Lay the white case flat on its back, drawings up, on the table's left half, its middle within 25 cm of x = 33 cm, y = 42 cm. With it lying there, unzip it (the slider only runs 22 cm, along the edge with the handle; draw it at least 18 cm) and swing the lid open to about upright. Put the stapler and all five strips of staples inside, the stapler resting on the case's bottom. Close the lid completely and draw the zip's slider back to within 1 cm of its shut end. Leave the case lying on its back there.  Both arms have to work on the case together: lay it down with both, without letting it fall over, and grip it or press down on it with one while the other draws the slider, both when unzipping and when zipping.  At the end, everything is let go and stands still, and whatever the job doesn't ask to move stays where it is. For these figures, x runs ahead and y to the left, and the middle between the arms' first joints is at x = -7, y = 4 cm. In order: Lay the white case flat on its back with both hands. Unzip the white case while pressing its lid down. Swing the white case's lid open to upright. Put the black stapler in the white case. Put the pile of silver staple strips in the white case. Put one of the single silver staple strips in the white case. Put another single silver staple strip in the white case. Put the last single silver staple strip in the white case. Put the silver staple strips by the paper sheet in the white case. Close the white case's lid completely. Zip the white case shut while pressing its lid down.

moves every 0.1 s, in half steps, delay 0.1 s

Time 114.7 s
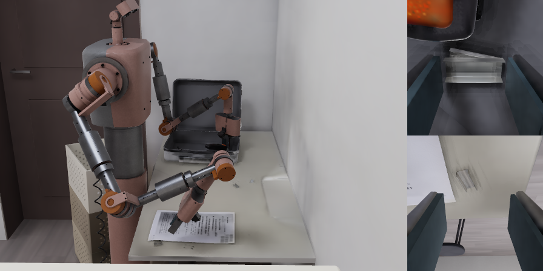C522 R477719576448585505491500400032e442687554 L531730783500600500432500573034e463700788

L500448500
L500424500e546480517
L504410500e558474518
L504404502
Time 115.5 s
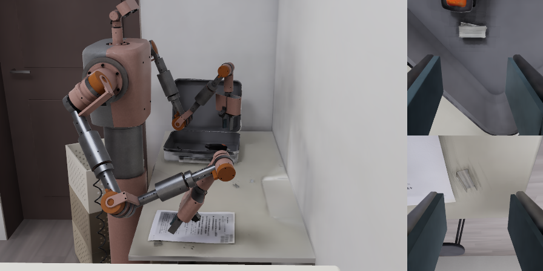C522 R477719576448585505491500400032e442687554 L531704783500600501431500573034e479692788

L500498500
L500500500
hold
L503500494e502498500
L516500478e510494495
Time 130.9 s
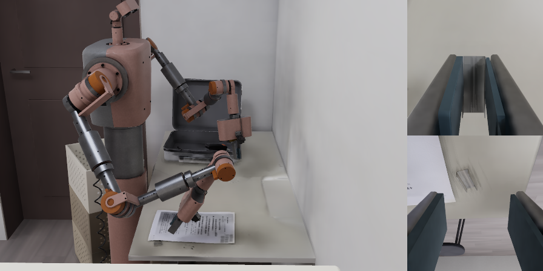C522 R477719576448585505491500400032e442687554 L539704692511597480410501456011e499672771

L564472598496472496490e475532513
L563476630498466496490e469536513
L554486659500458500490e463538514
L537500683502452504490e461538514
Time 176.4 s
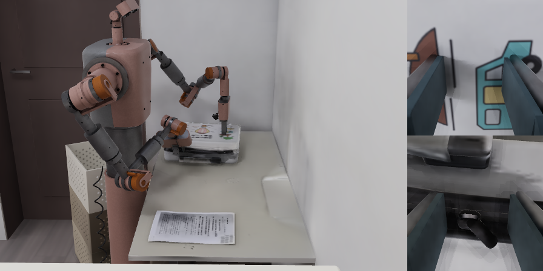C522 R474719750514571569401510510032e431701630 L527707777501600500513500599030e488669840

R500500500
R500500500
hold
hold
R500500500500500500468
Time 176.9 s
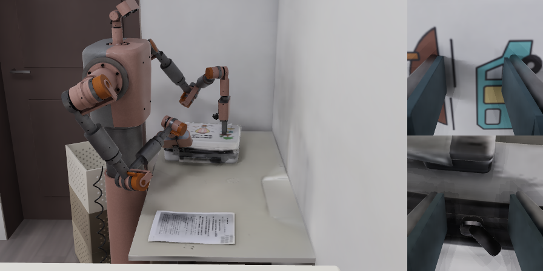C522 R474720750514570570401509510032e431701630 L527707777501600500513500599030e488669840

R500500500500500500468
R500500500500500500488
R500500500500500500489
R500500500500500500489
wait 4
R506500499 L498504498
R512500499 L498504498
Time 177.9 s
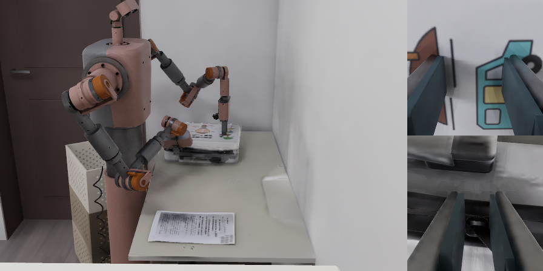C522 R474720750514570570401510511012e431701630 L527707777501600500513500599030e488669840

R520500498
R528500497
R530500497
R520500498
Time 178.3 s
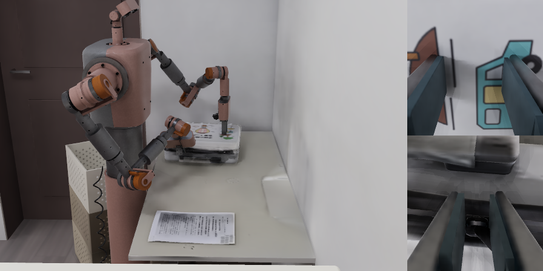C522 R478720750514571570401509511012e434700630 L527707777501600500513500599030e488669840

R520500498
R526502497
R530502497
R536500496e535492490 Le503492508
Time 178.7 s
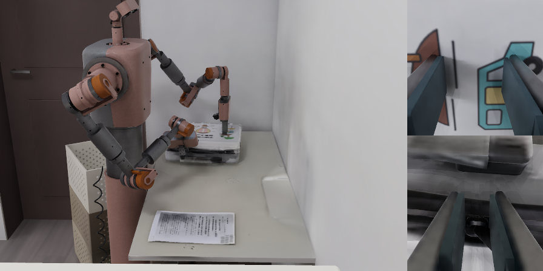C522 R481720750512571570401508509012e437699630 L528707778502600500512499599030e488669841

R530498497e533492489 L496504500e503490508
R524500496 L496504500
R528500495 L496502498
R532500497 L496502498
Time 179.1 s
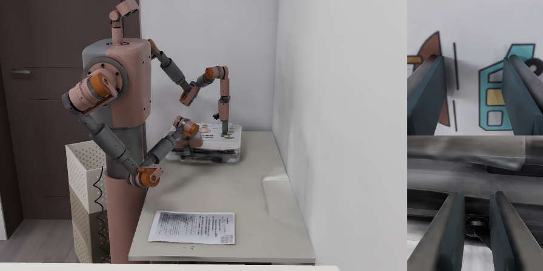C522 R486720750513571570401508510012e441698629 L528707778502600500512499599030e488668842

R534500497 L496504500
R524500496e529492487 L496504500
R522500496e533490485 L496504498
R530500497 L496502498
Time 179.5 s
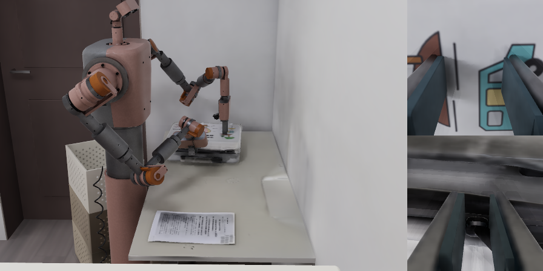C522 R492720749513570570401508510012e446696628 L528707778502600500512499599030e489668842

R532500497 L496502498
R532500497 L496504498
R522500496 L496504500e503490508
R524500496e527490489 L496504500e503488510
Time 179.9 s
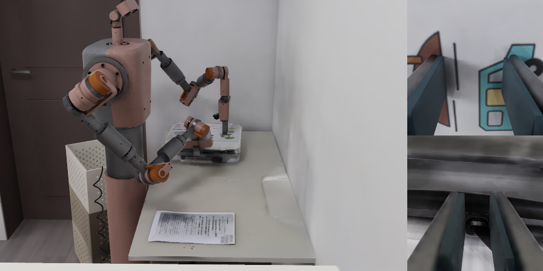C522 R497720749513570570401508510012e451694628 L528707778502600500512499599030e489668842

R528500497e533486489 L496502498
R532500495 L496502498
R532500497 L496504498
R522500498 L496504500
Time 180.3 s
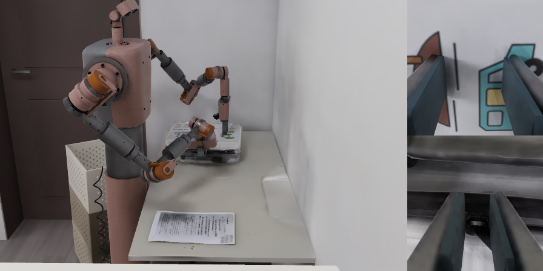C522 R502720748513570570401508510012e456692626 L528707778502600500512499599030e489666843

R522500496 L496504500
R528500495e529486489 L496502498
R532500497e533482489 L496502498
R532500495 L496504500
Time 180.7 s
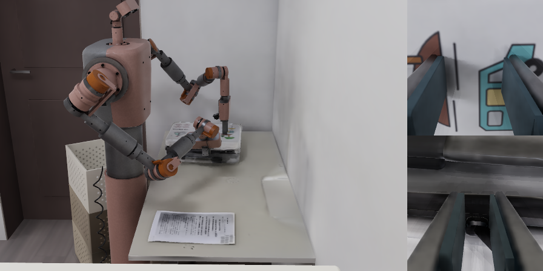C522 R507720748513570570401509510012e459690626 L528707778502600500512499599030e489666843

R522500496 L496504500e503490508
R522500498 L496502498e505488508
R528500497 L496502498
R532500495e527482491 L496504500
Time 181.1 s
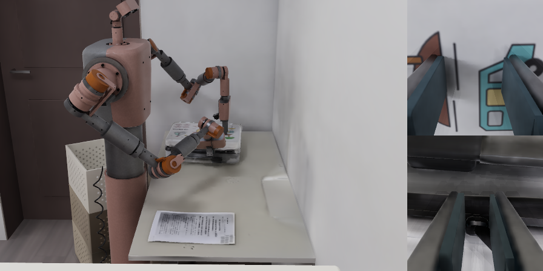C522 R512720747513570570401509510012e463687625 L528707778502600500512499599030e489665844

R532500495e529482491 L496504500
R524500498 L496502498
R522500498 L496504498
R528502495 L496504498
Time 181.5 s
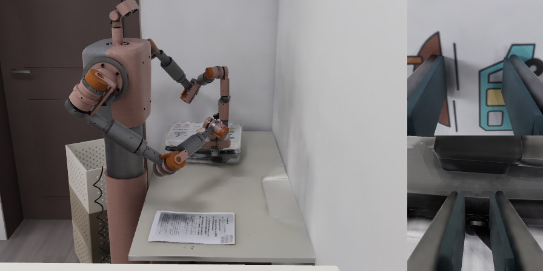C522 R517720747513570570401509510012e467685625 L528707778502600500512499599030e490665844

R530502495 L496502498
R520500498 L496504498
R516500498 L496504498e503488508
R516500496e514490495 L496502498e505486510
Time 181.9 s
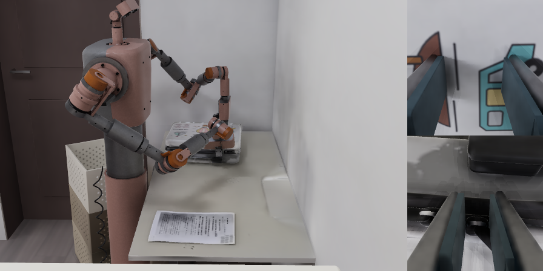C522 R522720746513570570401509510012e469683625 L528707778502600500512499599030e490665844

R510500499e511492493 L496502500
R506500499 L496504500
R502500498500498498514 L496504500
R502500500500498500514 L498502498
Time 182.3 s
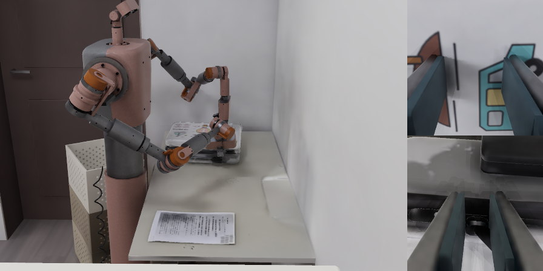C522 R523720746513570570401509510016e470682625 L528707778502600500512499599030e490663845

R502500500502500500505 L496502498
L496504500
L496504500
L496502498
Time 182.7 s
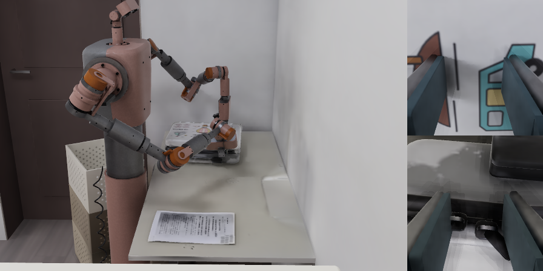C522 R524720745514570570401510510026e471682624 L528707778502600500512499599030e490663845

R499494494 L498502498
R497488490 L496504498
R499490492 L496504500
R499492492 L496502500
R499492490 L496502498
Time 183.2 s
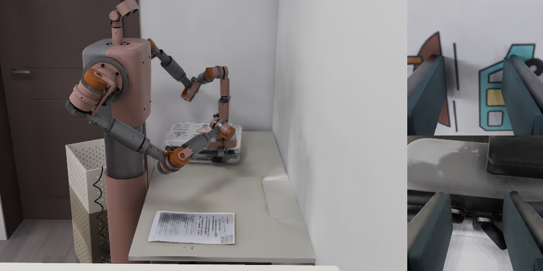C522 R524719744514570570401511509026e471682623 L528707778502600500512499599030e490663845

R499490490 L498504498
R499492490 L496504500
R499492492 L496502500
R499492494 L498502498e505488508
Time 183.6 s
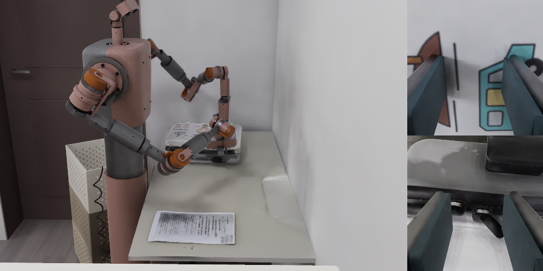C522 R523717742514570570401510509026e471682621 L528707778502600500512499599030e490663845

R499494494 L496504498e505488508
R499494494 L496504500
R499494494 L496502498
R498496496 L496502498
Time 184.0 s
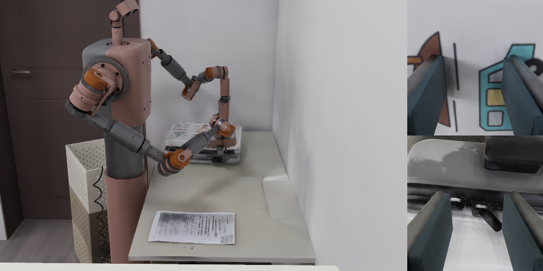C522 R523716741514570570401510509026e471682620 L528707778502600500512499599030e491661846

R500496496 L496504500
R500496496 L496504498
R500496496 L496502498
R500498496
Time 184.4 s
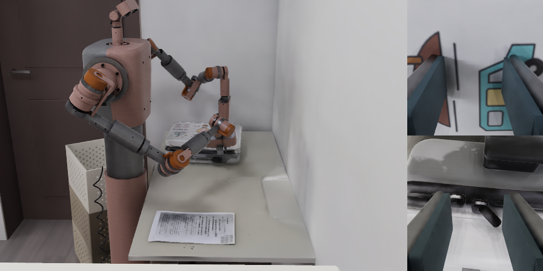C522 R523715740514570570401510509026e471682619 L528707778502600500512499599030e491661846

R500496496 L496504498
R500496496 L496504498
R500496498 L496502498e503490506
R500496498 L496502500e503490506
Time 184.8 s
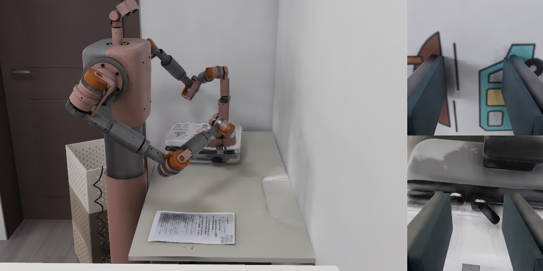C522 R523714740514570570401510509026e471682619 L528707778502600500512499599030e491661846

R500496496 L496504500
R500496496 L498504498
R500496496 L498502498
L496502500
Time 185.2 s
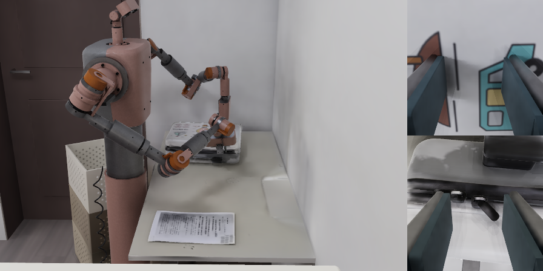C522 R522714739514570570401510509026e471682618 L528707778502600500512499599030e491660847

L496504500
L496504498
L496502498
L498502500
L496504500
L496504498
L496502498
L496502500
R500490496 L498492500
R499480492 L496480498
R498456484500500500512 L498452498500500500510
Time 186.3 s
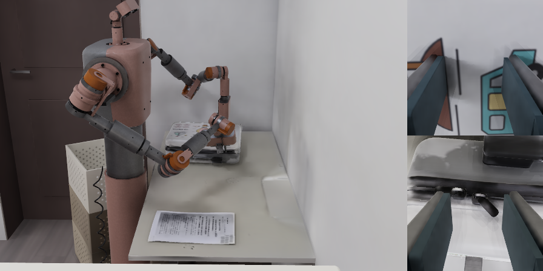C522 R522712738514570570401510509026e472682617 L527707778501600500513500599030e492659847

R498436476500500500512 L500428500500500500510
R499428474500500500512 L502420500500500500510
R501428474500500500509 L504420498500500498507
R500448482500500498505 L504442498
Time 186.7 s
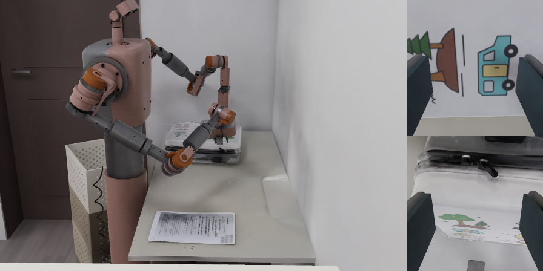C522 R522700733514571570401510510046e475679615 L526693778500600501512499599046e496654845

R501466490 L502462500e514470503
R500486496 L500482500e507478505
R500496498e494504505 L502494500
hold
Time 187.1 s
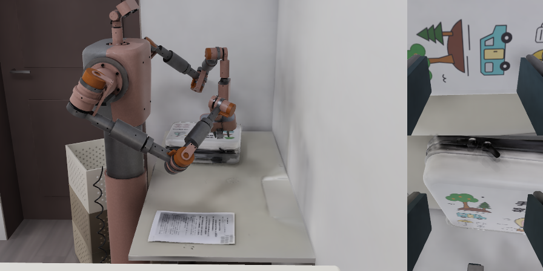C522 R522693731514570570401510510049e478677614 L527686777501600500513500599047e499649845

hold
hold
hold
hold
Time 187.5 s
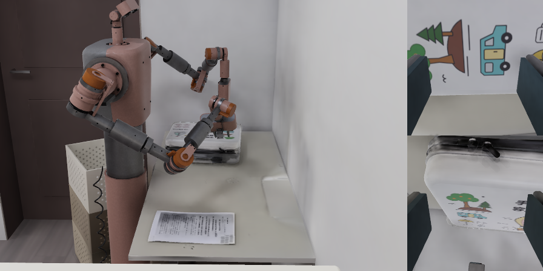C522 R522693731514570570401510510049e477678614 L527686777501600500513500599047e499649845

hold
hold
hold
hold
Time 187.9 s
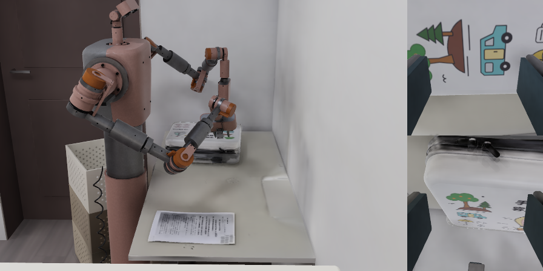C522 R522693731514570570401510510049e477678614 L527686777501600500513500599047e499649845

hold
hold
hold
hold
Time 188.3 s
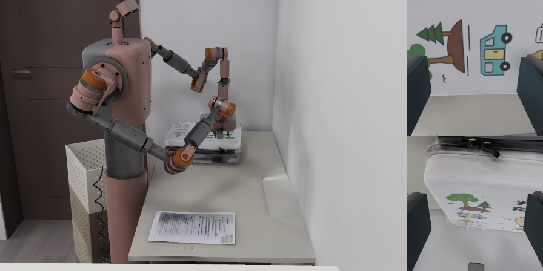C522 R522693731514570570401510510049e477678614 L527686777501600500513500599047e499649845

hold
hold
hold
hold
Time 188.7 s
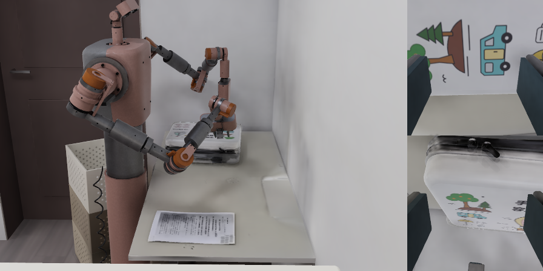C522 R522693731514570570401510510049e477678614 L527686777501600500513500599047e499649845

done
